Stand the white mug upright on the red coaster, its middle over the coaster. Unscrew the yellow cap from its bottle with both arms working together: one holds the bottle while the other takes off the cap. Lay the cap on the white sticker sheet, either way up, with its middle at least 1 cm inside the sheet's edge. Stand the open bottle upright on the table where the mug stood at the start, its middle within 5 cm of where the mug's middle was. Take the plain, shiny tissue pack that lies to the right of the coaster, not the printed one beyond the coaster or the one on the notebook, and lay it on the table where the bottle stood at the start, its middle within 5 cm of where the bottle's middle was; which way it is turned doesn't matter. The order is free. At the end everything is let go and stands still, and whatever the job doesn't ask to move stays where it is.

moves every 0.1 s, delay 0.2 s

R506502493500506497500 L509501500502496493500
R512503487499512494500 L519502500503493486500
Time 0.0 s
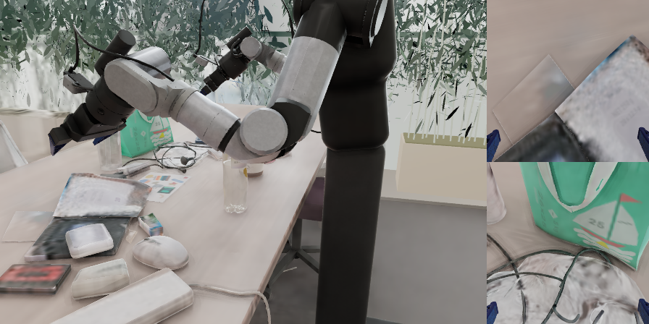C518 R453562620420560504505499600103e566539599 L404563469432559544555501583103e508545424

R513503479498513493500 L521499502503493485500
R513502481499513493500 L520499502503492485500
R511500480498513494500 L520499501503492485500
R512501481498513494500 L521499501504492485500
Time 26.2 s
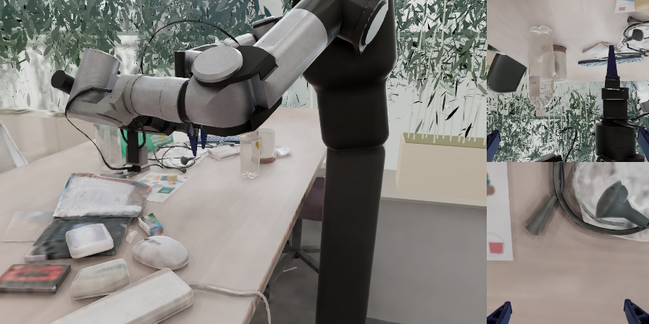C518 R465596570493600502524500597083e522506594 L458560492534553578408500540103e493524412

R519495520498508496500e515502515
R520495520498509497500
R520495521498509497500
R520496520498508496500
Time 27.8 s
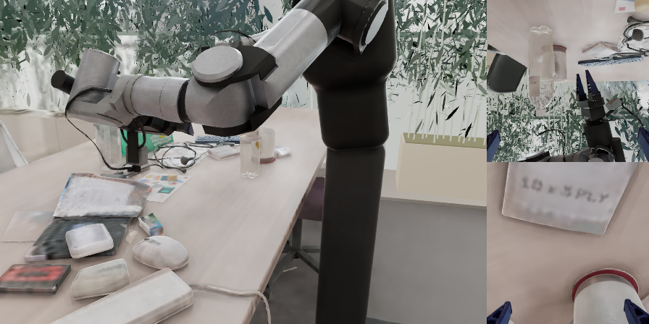C518 R496591605512599489566500575083e545502614 L458560492534553578408500540103e493524412

R522498519497509497500e516503505
R523499518497509498500
R523498517497509498500
R524499516497509497500
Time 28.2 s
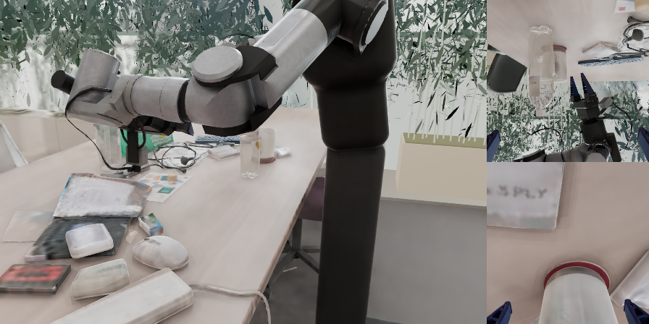C518 R505590613515598483575500567083e551502617 L458560492534553578408500540103e493524412

R525499514496508497500
R526498513496508498500
R527498511497509498500
R528499509497509498500
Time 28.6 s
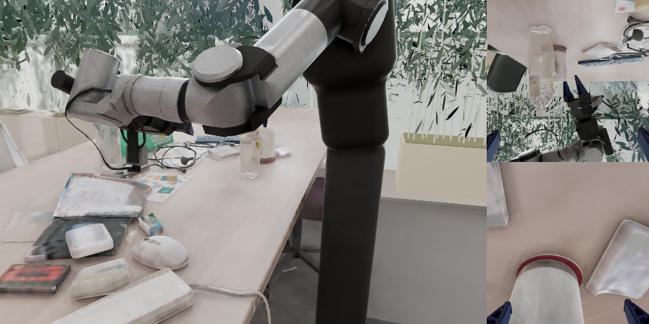C518 R515590619516596477582500557083e557501619 L458560492534553578408500540103e493524412

R526500505497508498500
R521499502498506499500
R516499501498505499500
R509499501499503499500
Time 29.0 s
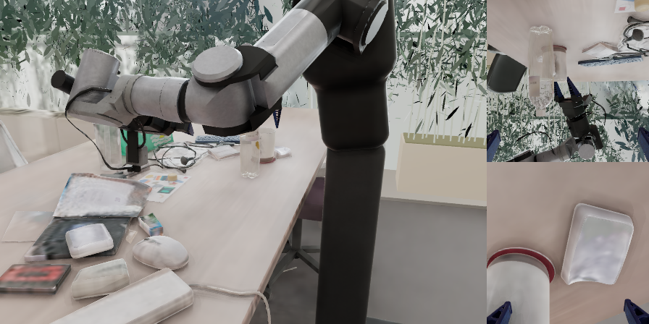C518 R525590622516594471588500547083e564499621 L458560492534553578408500540103e493524412

R508499500499503500500
R509499499498503500500
R510500499
R507499499499502499500
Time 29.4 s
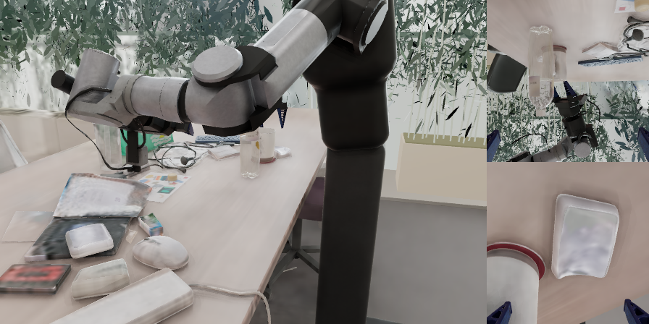C518 R530590622515594468590500543083e568498622 L458560492534553578408500540103e493524412

R506499499499503500500
R507499499499503500500
R508499500
R504499500
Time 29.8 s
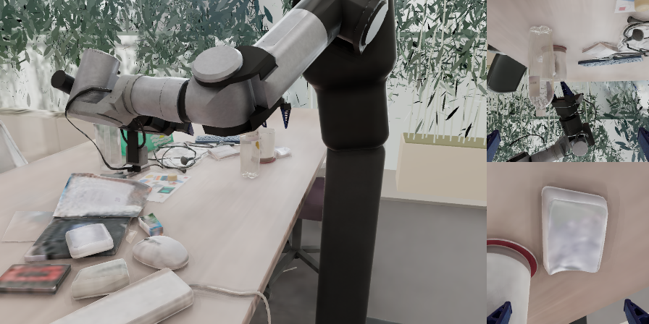C518 R533590622515593466592500540083e571497622 L458560492534553578408500540103e493524412

hold
hold
hold
hold
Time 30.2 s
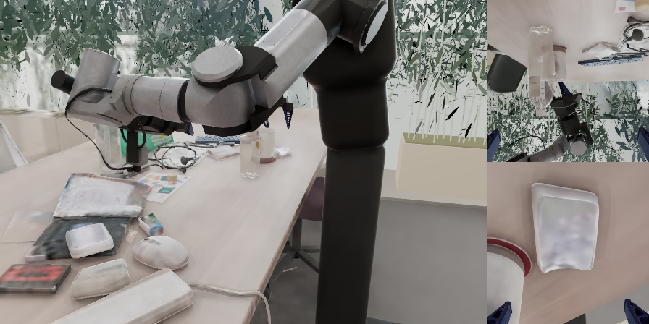C518 R535590622515593466592500539083e572497622 L458560492534553578408500540103e493524412

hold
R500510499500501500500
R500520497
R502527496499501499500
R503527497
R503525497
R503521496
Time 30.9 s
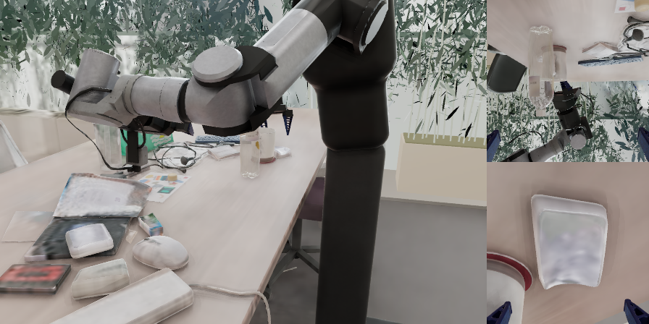C518 R534598621514593465593501538083e570501621 L458560492534553578408500540103e493524412

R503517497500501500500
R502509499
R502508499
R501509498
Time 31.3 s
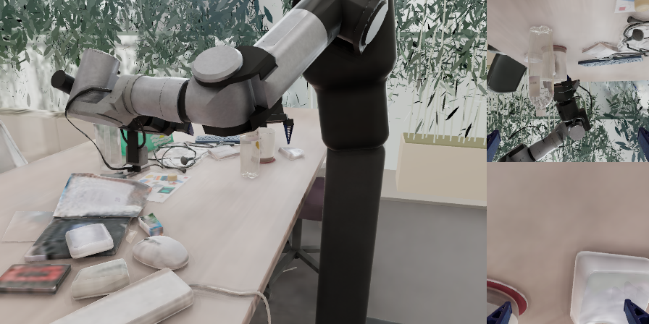C518 R535605620513593465593501537083e569506620 L458560492534553578408500540103e493524412

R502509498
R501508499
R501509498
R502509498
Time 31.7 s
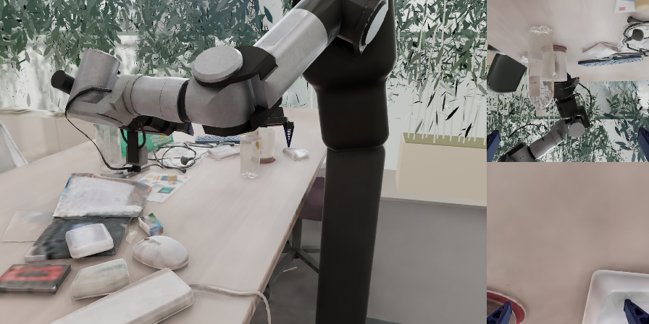C518 R535608619513593465593501537083e569507620 L458560492534553578408500540103e493524412

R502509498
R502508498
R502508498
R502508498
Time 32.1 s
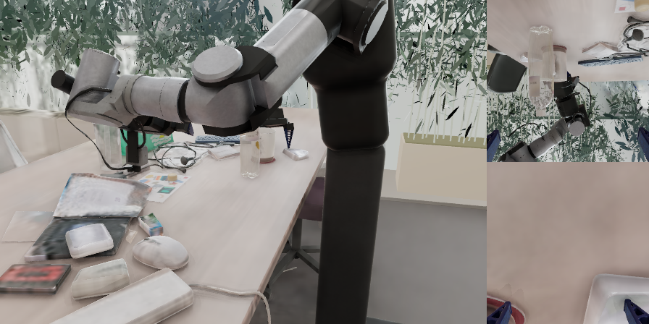C518 R535609619513592464593501536083e569508620 L458560492534553578408500540103e493524412

R502508498
R502508498
R502508497
R502508497
R502508498
R502508498
R502508498
R502508497
R502508497
R502508498
R503496499
R505484500
R515469497
R521460494
R531463489
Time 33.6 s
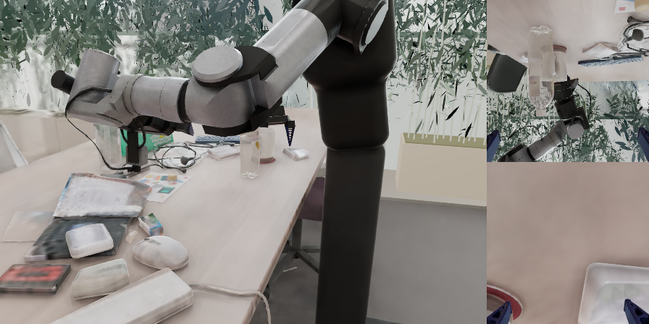C518 R537604619513593465593501536083e572503621 L458560492534553578408500540103e493524412

R536468484
R524483489
R508496495
hold
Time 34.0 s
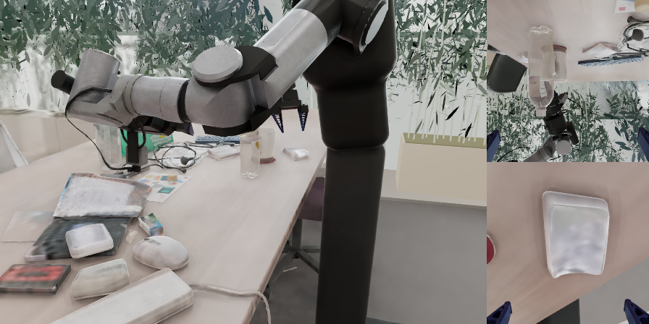C518 R549590616513593465593500536083e583487622 L458560492534553578408500540103e493524412

hold
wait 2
R501510499
R502520498
R504526497500501499500
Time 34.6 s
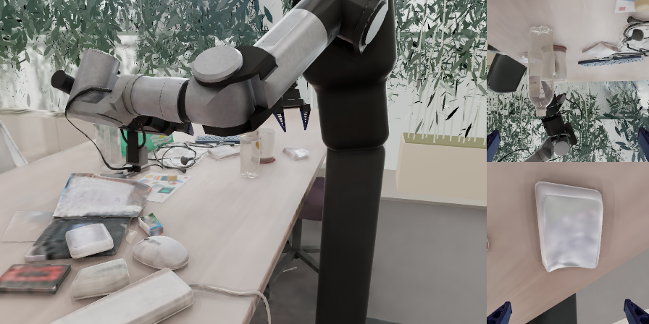C518 R550590615513593465593501537083e584486622 L458560492534553578408500540103e493524412

R504527498
R503516499
R502513498
R501516498
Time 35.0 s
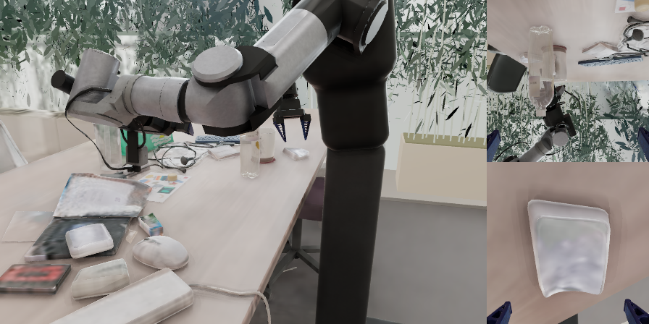C518 R551600614513593465593500536083e583492622 L458560492534553578408500540103e493524412

R502517496
R502510499
R502508500
R502509500
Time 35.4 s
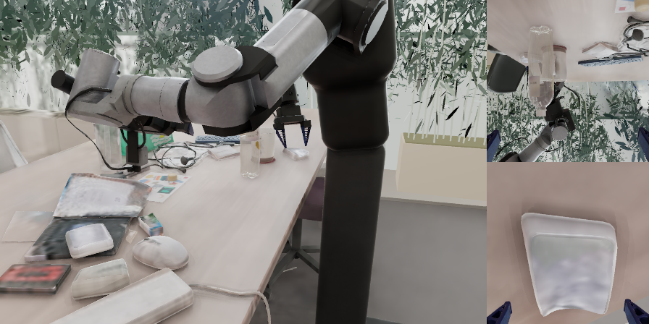C518 R551605613513593465593500536083e582496622 L458560492534553578408500540103e493524412

R502509498
R502508499
R502508499
R502508499
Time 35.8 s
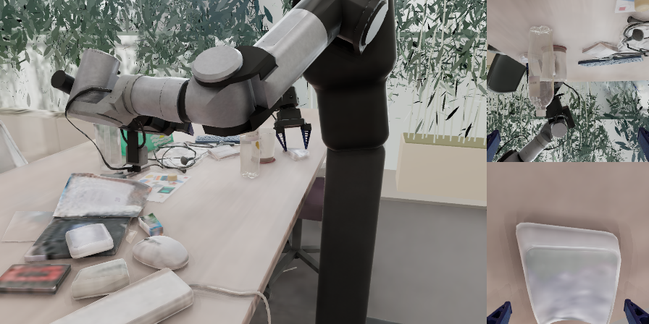C518 R551608613513593465593500536083e581498622 L458560492534553578408500540103e493524412

R501507499
R501505500
R501502500
hold
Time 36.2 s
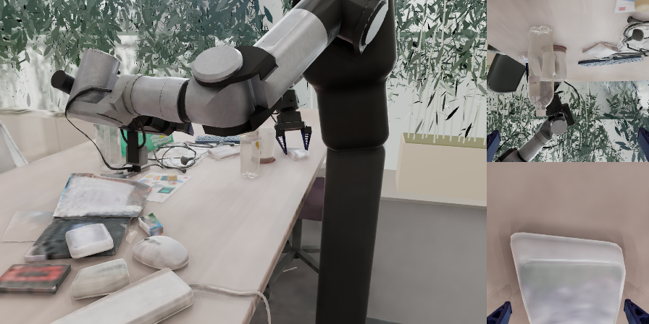C518 R551611612513593465593500536083e581500621 L458560492534553578408500540103e493524412

hold
R501501500500501500460
R501501500500501500460
R501500500500500500460
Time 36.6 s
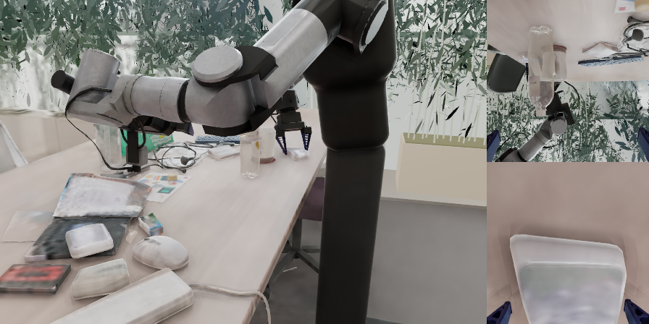C518 R551611612513593465593500536077e581501621 L458560492534553578408500540103e493524412

R500500500500500500460
R500500501500500500460
R500500501500500500460
R500476500
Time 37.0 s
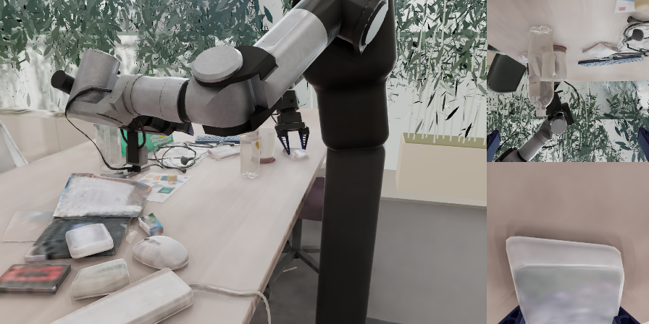C518 R552611612513593465594500535060e581500622 L458560492534553578408500540103e493524412

R500452499
R499466501
R500492498
R500500498
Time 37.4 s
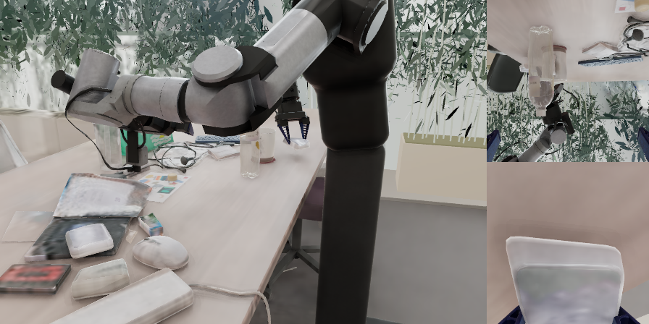C518 R552600613513593465594500535060e583492622 L458560492534553578408500540103e493524412

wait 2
R500487498
R499473498
R495460493
R490454484501501500490
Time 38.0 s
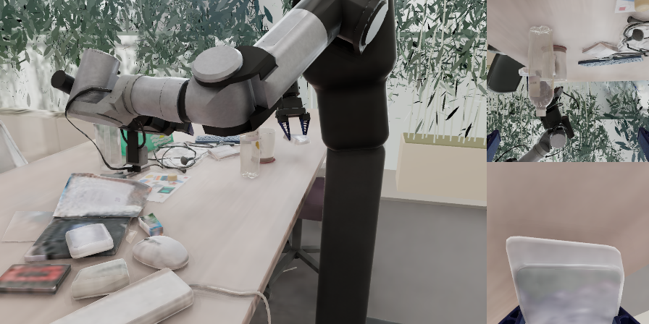C518 R552596612513592464594500535060e584487622 L458560492534553578408500540103e493524412

R483456473501502501490
R480462465500503501490
R478465461499503501490
R477466462500503501490
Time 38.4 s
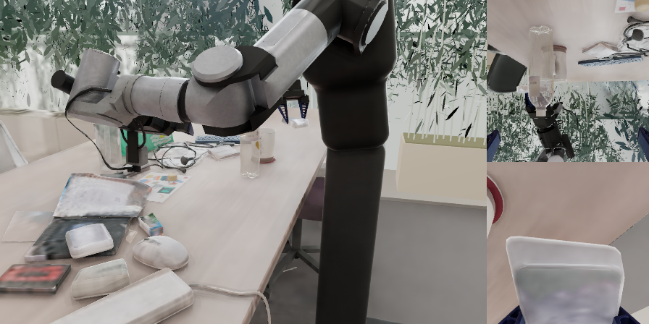C518 R548578603512593465595499531060e586474620 L458560492534553578408500540103e493524412

R477467461500502501490
R477467460500502501490
R477468460500503501490
R477469459500502501490
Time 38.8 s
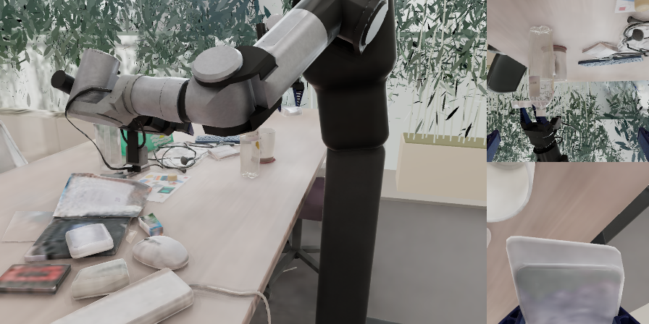C518 R539564587510593464597499525060e586468619 L458560492534553578408500540103e493524412

R479473462500502501490
R481477468500502502490
R483481472500503502490
R484483472501503501490
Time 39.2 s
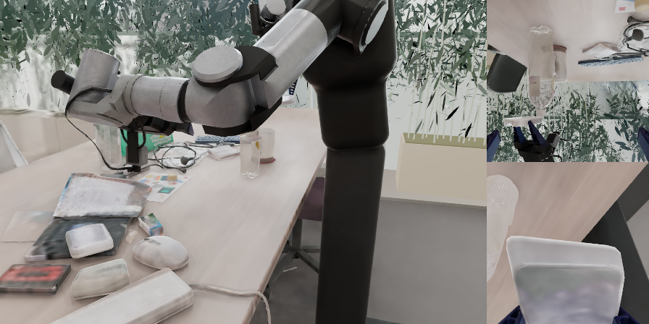C518 R531553570508592463598499519060e582471620 L458560492534553578408500540103e493524412

R485484472501502501490e478523506
R484484472500502502490
R484486471500503501490
R484487471500503501490
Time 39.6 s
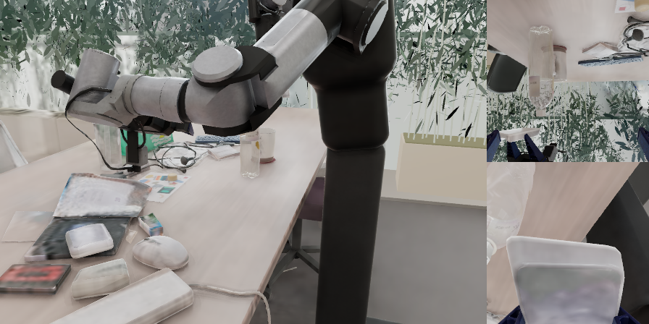C518 R525546558506593463599499513060e574478622 L458560492534553578408500540103e493524412

R484489470500502501490
R484492470500503501490
R485495469500503501490
R486498469500503501490
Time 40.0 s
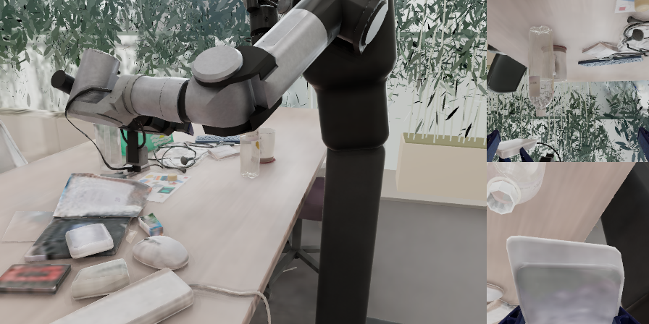C518 R519541545504593462600499507060e561485621 L458560492534553578408500540103e493524412

R486504469500503501490
R486508469500503501490
R488513471500503500490
R488516472500503500490
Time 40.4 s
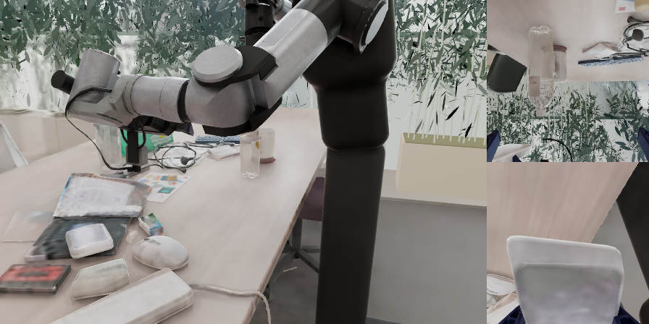C518 R513542532501593462600500501060e547489617 L458560492534553578408500540103e493524412

R488519474500503500490
R488521476500504500490
R489524478500504500490
R490525478500503500490
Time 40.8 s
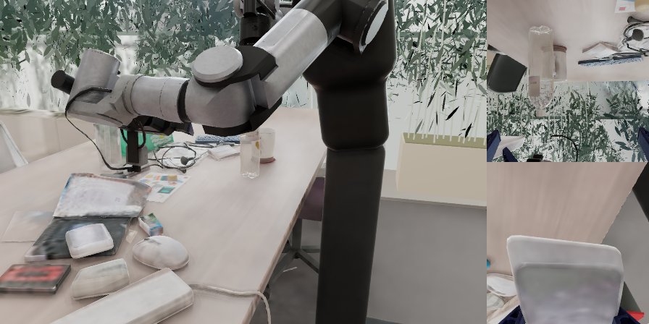C518 R509549521498593462600500495060e536495610 L458560492534553578408500540103e493524412

R491527480500504500490e485523483
R491528481500504500490e488525483
R493529482500504499490
R492529483500504499490
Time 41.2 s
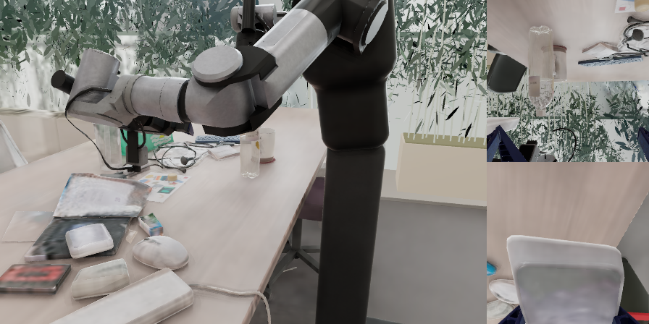C518 R504560512495593463599501489060e530503603 L458560492534553578408500540103e493524412

R492530484500504499490
R492531484500504499490
R493531485500504499490
R493532486500505500490
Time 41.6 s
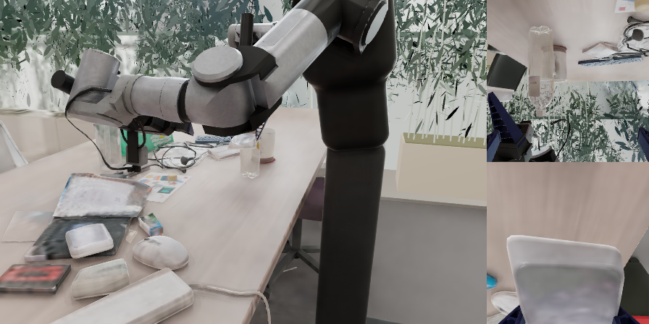C518 R501572504494593463599500484060e526511597 L458560492534553578408500540103e493524412

R493532486500505500490
R494532486500504499490
R493533488500504499490e505525483
R494534489500505500490e507526483
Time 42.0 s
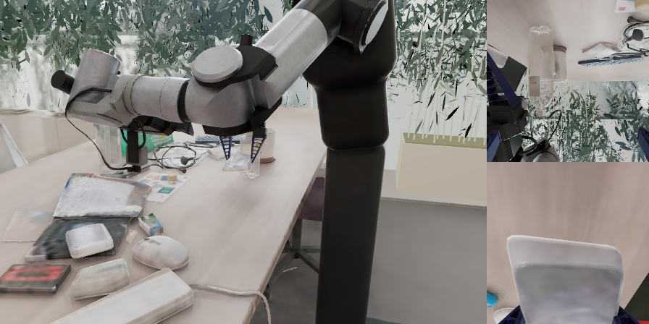C518 R498585498491593463597501477060e526520590 L458560492534553578408500540103e493524412

R496533491500505499490
R497529494500503499490
R498521497500502500490
R499518499
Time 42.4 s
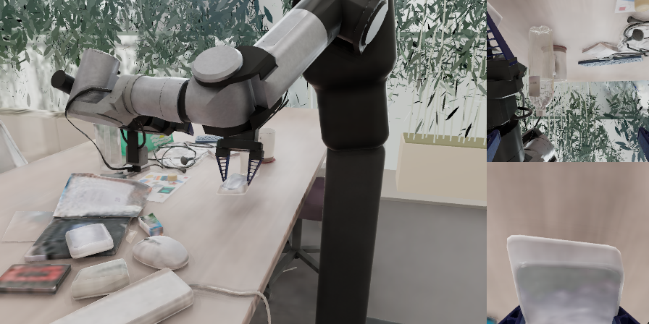C518 R495598493489593464596500471060e528528584 L458560492534553578408500540103e493524412

R499516499500501500490
R499515500e507511494
R500512499e506510495
R500509500500502500490
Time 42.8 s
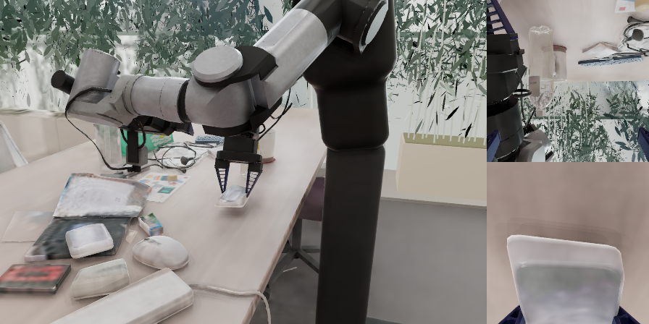C518 R495605493488593464595500470060e530532582 L458560492534553578408500540103e493524412

R499507500
R500506499
R499506499
R500507500
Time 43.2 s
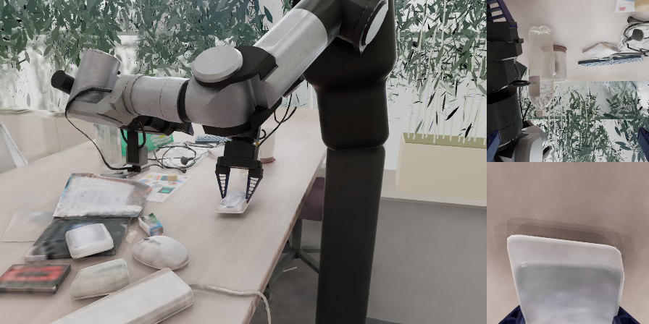C518 R495609492488593464595500468060e532534581 L458560492534553578408500540103e493524412

R500507500
R500504500
hold
hold
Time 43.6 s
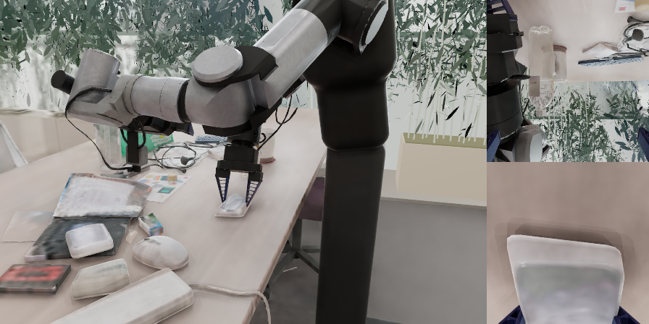C518 R495611492488593464595500468060e532535581 L458560492534553578408500540103e493524412

hold
R499499500500500500531
R500497500500500500531
R500480500500500500525
R499463500500500500507
